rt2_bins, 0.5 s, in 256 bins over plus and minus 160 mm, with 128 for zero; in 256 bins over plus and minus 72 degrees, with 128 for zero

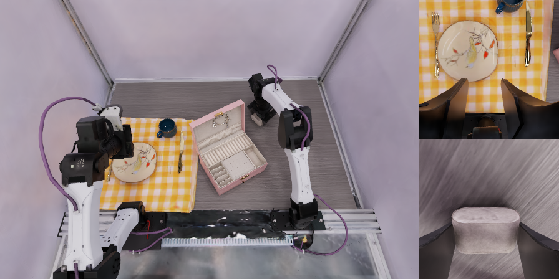R 483 -215 23, 20 -30 -93, -79 -61 3, 69. L 195 309 284, 74 0 -68, 0 -100 0, 40. Camera -168 20 947, 50 1 -87, 0 -100 -1

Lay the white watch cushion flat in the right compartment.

0 107 134 168 127 122 187 83 128 128 128 128 128 128 137
